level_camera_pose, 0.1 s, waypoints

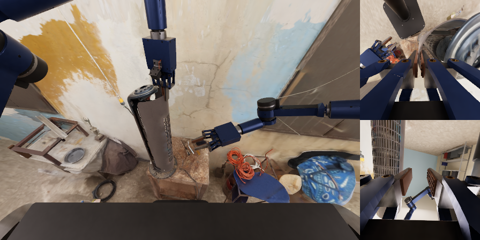R 70 453 304, -95 23 -22, 24 7 -97, 29. L -55 255 381, 1 100 -2, -91 1 42, 4. Base. Camera 858, 0 71 71, 100 0 0
R517613326405523478524507403029 L486564345501600498409501542004 B500500500

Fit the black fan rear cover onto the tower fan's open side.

R494624336402520496504501400030 L486564345499600499410500543000
